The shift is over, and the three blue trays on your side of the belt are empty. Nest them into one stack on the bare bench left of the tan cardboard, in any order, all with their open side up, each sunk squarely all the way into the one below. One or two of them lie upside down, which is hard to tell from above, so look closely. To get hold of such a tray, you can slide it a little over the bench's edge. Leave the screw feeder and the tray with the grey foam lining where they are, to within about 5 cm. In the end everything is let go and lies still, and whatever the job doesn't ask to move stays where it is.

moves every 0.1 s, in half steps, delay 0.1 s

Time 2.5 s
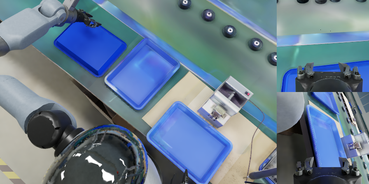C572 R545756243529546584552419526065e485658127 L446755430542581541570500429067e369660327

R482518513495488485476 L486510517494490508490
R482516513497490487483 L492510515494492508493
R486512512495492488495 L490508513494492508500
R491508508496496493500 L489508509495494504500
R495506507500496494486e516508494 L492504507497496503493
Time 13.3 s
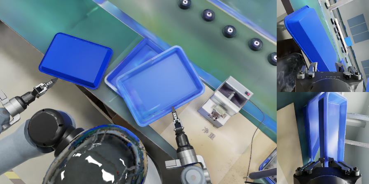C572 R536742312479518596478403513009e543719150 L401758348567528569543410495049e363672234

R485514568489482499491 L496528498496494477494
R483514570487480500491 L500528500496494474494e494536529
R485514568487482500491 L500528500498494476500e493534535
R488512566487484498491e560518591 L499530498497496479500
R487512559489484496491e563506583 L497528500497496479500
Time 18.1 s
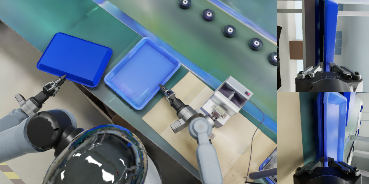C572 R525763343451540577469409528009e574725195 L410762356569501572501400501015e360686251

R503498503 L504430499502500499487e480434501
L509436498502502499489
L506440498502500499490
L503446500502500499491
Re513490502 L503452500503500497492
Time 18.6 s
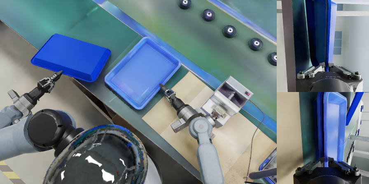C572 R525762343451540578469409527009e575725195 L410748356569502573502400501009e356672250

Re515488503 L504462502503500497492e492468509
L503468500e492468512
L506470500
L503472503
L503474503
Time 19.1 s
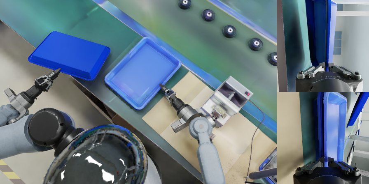C572 R525762343451540578469409527009e576723196 L410742356569502572501400501009e355665251

L501478502
L501480502e497482508
L501480502e496482511
L504480502
L503480503
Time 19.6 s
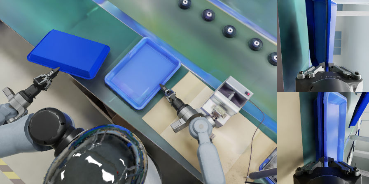C572 R525762343451540578469409527009e576723196 L410739356569502572502400501009e355661252

L503484503
Re508494501 L503488503
Re508494501 L501490502
L501490502
L501490502
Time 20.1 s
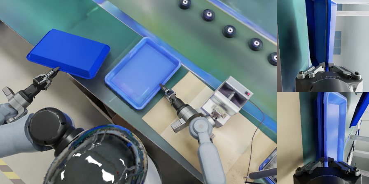C572 R525762343451540578469409527009e577722196 L410738356569502572501400501009e355661252

L501492502
L500494503
hold
hold
hold
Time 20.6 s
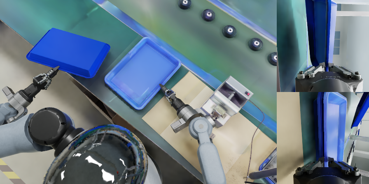C572 R525763343451540578469409528009e577722196 L410736356569500573501400500009e355661252

hold
R500496500500500500514 L512494505505502506492
R498492501500500500509 L525486510510502515492
R498494501500500500507 L543480516517504523492
L551474519522506526492
R508494488 L555470521523508527492
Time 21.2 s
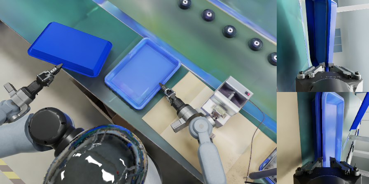C572 R525761343451540578469409527018e578722195 L416733359570502572513401490009e355659251

R516488476 L555470521525508529492
R520474459499506498500 L557472520525508529492
R519462449499512498500 L558470521523506527492
R507474465500506500500 L536482511513504515492
R501472465500508500509 L531484508512506511492e500506500
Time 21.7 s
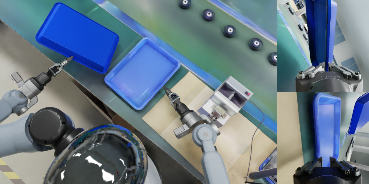C572 R530755336456540580470409529018e580717187 L428726364573505569535412469009e355658252

R509462455497516500509 L530488514516504518492e500508503
R508456448499516498507 L535478520518504518492
R503456455500514500505 L544476518520506520492
R506460455498514501500 L552474521524508524492
R499476472500508500500 L557472520526508528492
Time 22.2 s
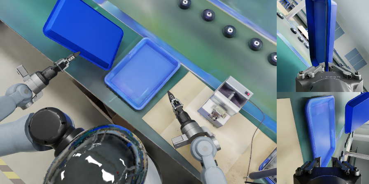C572 R533745326467540585475409533028e580711175 L437722368575507566548425454009e354659254

R495496488 L554474520528508526492
R497506497 L553478518526510525492
R500506497 L551480519526510525492
R500506497 L550482518528508523492
R500506497 L547486518528508523492e496516530
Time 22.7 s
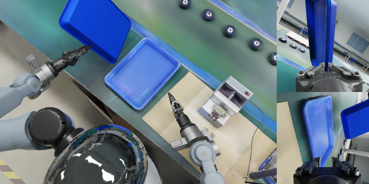C572 R533743324469540586476409533029e580709172 L450717373578510562558452435009e353659262

R500506497 L547490518528508523492e496518532
R499504498 L547488518530508522492
L546492513530510522492
L543496513531510521492
L541500515531508521492
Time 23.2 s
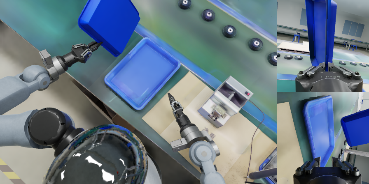C572 R533743324469540586475409534029e580709172 L462715376581511558559484421009e352662271

L539506514531508521492
L536508514531508521492
L535510513530508519492
L533512511530508519492
L533514511531510518492
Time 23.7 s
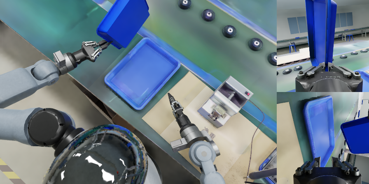C572 R533743324469540586475409534029e580709172 L471717378583511554552515416009e352664282

L532516512531510518492e507524539
L529520512531508518492e508524538
L526520512533508517492
L526520509533512517492
L525520510530512516492
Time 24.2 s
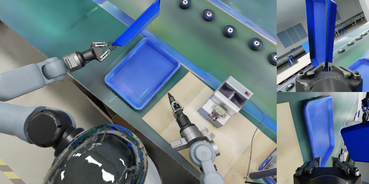C572 R533743324469540586475409534029e580709172 L481722379587511548536550422009e355668293

L522520510530512516492
L519520510531514515492
L516520510531516515492
L512520511530516514492e514506535
L509520511530518514492e514504535
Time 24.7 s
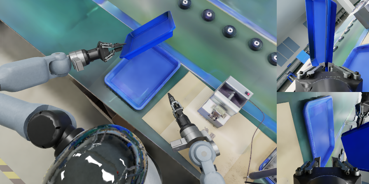C572 R533743324469540586475409534029e580709172 L487728379592513537516574435009e358668305

L508520512530518514492
L506518510529520512492
L504520507528522511492
L501520510528522511492
L499520511529522509492
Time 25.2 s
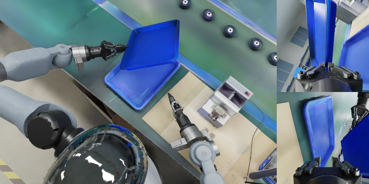C572 R533743324469540586475409534029e580709172 L490734378596516522495590456009e363667315

L496518511528524508492
L494520508525526508492
L492520509525524508492
L489520509526526506492
L488522508526526506492
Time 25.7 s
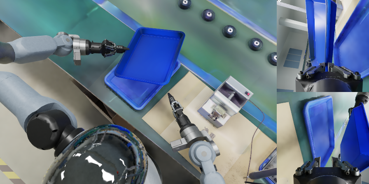C572 R533743324469540586475409534029e580709172 L489739378598520502481596482009e373659331

L485528507525526508492
L487524506522526505492
L492512509515516503492
L492508509513512500492
L493508504513514500492
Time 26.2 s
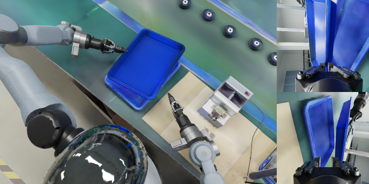C572 R533743324469540586475409534029e580709172 L487744378596525486475597504009e387652344

L495510504514514501492
L497504505513512500492e535492523
L495504504510512499492e538494523
L495506504511514501492
L495506504510510499492
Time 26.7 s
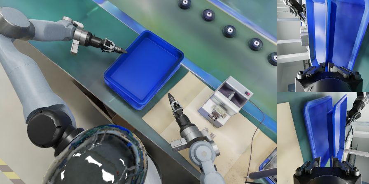C572 R533743324469540586475409534029e580709172 L486746377593528477476596517009e394651349

L498500504506506498492
L500496503
L500496503
L501496502
L501496502
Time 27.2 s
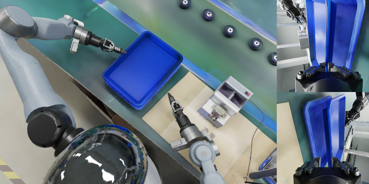C572 R533743324469540586475409534029e580709172 L486747378592528474477595521009e397651350

L501496502
hold
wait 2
L501520502502500506492
L501538502506500510492
L500538500505500509492
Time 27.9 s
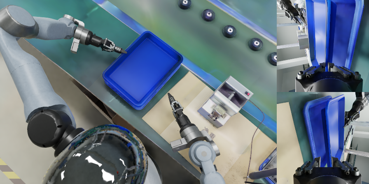C572 R533743324469540586475409534029e580709172 L486748378592529474476595522009e397651351

L500528497
L500526500
L500524500
L498520501
L498514501e496512498
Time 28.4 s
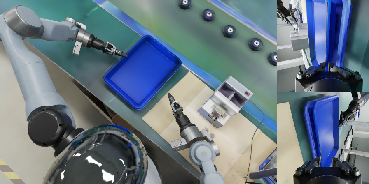C572 R533743324469540586475409534029e580709172 L486756378591533475473593524009e401654353

L498508501e490508495
L498508501
L497512500
L498514501
L501510502
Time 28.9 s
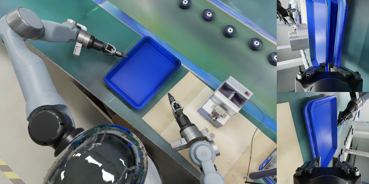C572 R533743324469540586475409534029e580709172 L486759378591533475473593524009e401656353

L500508500
hold
Le492502497
Le492502497
hold
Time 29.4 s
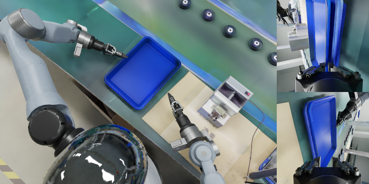C572 R533743324469540586475409534029e580709172 L486760378591533475473593524009e402657353

hold
hold
L500496500501498502514
L502492499501500502510
L505492496500500500507
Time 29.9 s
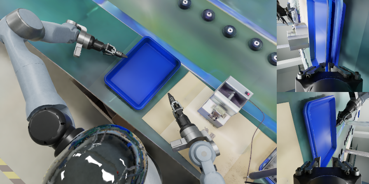C572 R533743324469540586475409534029e580709172 L486760378591534476472593524013e401657353

L503498497
L486492502
L470488505
L451470513
L442454518
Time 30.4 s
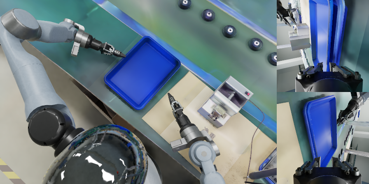C572 R533743324469540586475409534029e580709172 L482757378591534475472593524017e397656350

L434434525502500499509
L429426524502500499509
L440434525503498500510
L453446519503498500505
L478470511
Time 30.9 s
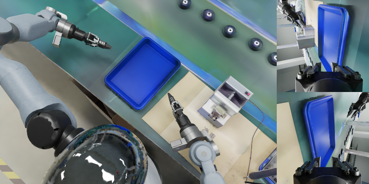C572 R533743324469540586475409534029e580709172 L466742383591534475472593524027e383652341

L495490507
hold
hold
hold
hold
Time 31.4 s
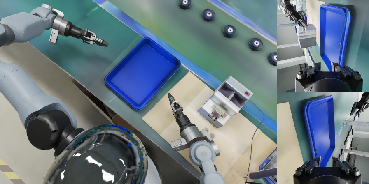C572 R533743324469540586475409534029e580709172 L464739384591534476472593524028e379653338

hold
hold
hold
hold
hold
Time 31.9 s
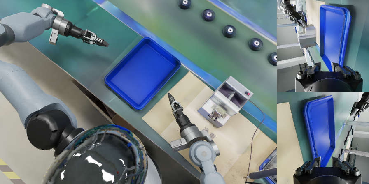C572 R533743324469540586475409534029e580709172 L464739384591534476472593525028e379653338

hold
hold
hold
hold
hold
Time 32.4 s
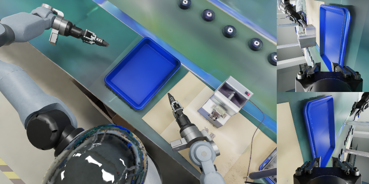C572 R533743324469540586475409534029e580709172 L464739384591534476472593525028e379653338

done
